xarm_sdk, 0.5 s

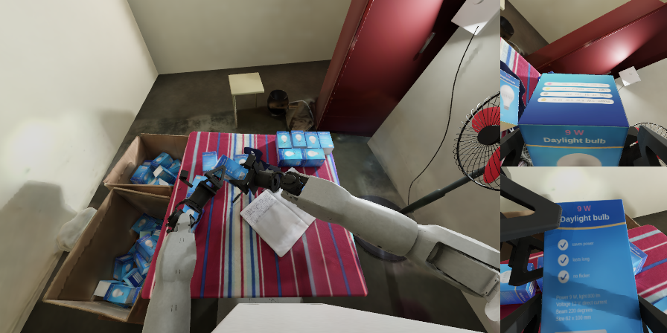R 522 113 223, 39 87 -32, 91 -41 0, 66. L 520 174 235, 87 -49 -3, -19 -40 90, 89. Base. Head 0 57. Camera 160 62 830, 55 0 -84, 0 -100 0
right.set_servo_cartesian([522.2, 112.7, 223.0, -179.5, -71.6, 65.4])
right.set_gripper_position(627)
left.set_servo_cartesian([520.5, 174.0, 235.4, 91.8, -26.2, 60.1])
left.set_gripper_position(844)
base.move(0.0, 0.0, 0.0)
head.move(0.0, 57.0)

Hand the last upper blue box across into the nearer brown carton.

right.set_servo_cartesian([522.2, 112.5, 222.8, -179.5, -71.6, 65.4])
right.set_gripper_position(598)
left.set_servo_cartesian([531.6, 163.1, 233.6, 91.8, -26.0, 60.3])
left.set_gripper_position(847)
head.move(0.0, 57.1)
